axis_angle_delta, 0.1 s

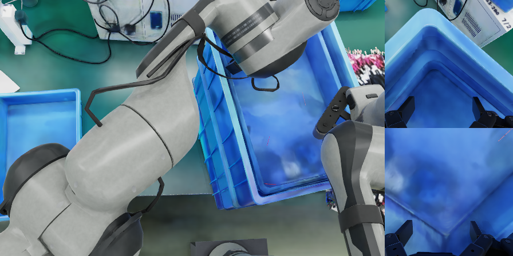R 281 -467 439, -5 -10 -99, 77 -64 2, 85. L 550 -252 441, 28 12 -95, 76 -64 15, 85. Camera 142 -46 1167, 28 -10 -96, -4 -100 9

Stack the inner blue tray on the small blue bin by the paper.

right position: -1.7 -0.6 4.9; rotation: -0.21 0.98 -0.01 2.1; gripper: 8.5
left position: 1.5 1.4 5.1; rotation: 0.43 -0.86 0.28 1.8; gripper: 8.5
